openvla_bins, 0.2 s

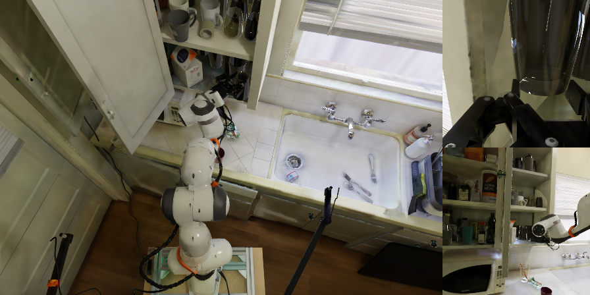R 87 -320 1300, 74 -60 32, -67 -66 34, 56. Camera 1507, 0 -46 -89

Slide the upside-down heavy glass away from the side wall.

128 128 128 127 129 128 230
